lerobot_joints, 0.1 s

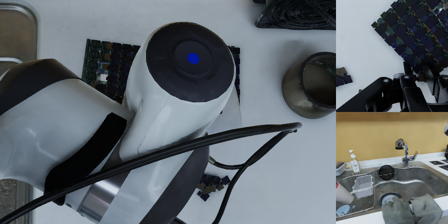R joints -9 24 -17 -109 11 131 7, 561 -256 32, -2 4 -100, 64 77 1, 22. Camera 453 -208 699, 23 -13 -97, -3 -99 12
{"j1.pos": -9.5, "j2.pos": 24.1, "j3.pos": -16.7, "j4.pos": -109.2, "j5.pos": 10.8, "j6.pos": 130.5, "j7.pos": 7.0, "grip.pos": 25}

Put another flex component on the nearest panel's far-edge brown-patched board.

{"j1.pos": -8.1, "j2.pos": 20.8, "j3.pos": -14.8, "j4.pos": -112.6, "j5.pos": 7.1, "j6.pos": 133.2, "j7.pos": -1.9, "grip.pos": 2}
